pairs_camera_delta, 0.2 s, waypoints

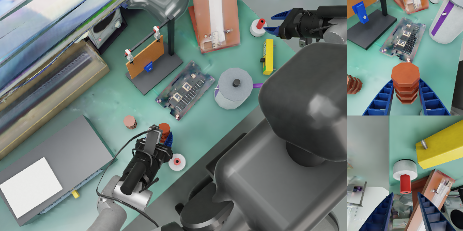R 353 -341 1197, -52 -24 82, -60 78 -16, 46. L -33 63 1116, 35 -56 75, 93 29 -22, 40. Camera 1202, 0 -19 -98

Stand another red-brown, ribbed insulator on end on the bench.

R: position x=+0 y=+0 z=+0 grip=+1 | L: position x=-13 y=+4 z=+6 rotation rx=+7.5 ry=+0.1 rz=+1.0 grip=-39
